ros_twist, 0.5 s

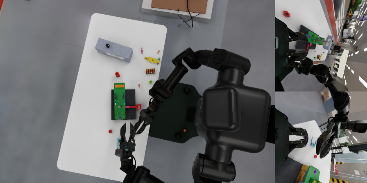R 337 213 79, 35 87 -36, 85 -46 -28, 6. L 399 165 146, 20 -89 -40, -91 -32 26, 29. Camera 368 57 1193, 2 -11 -99, -98 -22 1

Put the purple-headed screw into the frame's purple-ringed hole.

right_twist: {linear: {x: 0.020, y: -0.096, z: 0.057}, angular: {x: 0.50, y: 0.39, z: -0.25}}
right_gripper: {position: 0.000}
left_twist: {linear: {x: -0.076, y: -0.049, z: 0.054}, angular: {x: -0.50, y: 0.30, z: 0.12}}
left_gripper: {position: 0.028}
